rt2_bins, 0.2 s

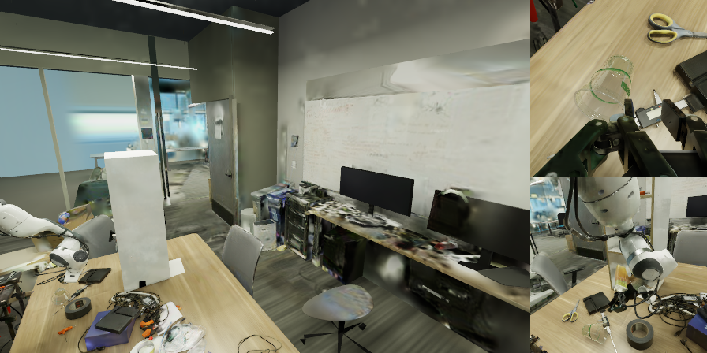R 492 -17 164, -35 63 -70, 83 55 8, 28. Camera 850 -1805 1152, 50 83 -24, 86 -51 0

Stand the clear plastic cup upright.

0 118 126 111 135 146 124 164
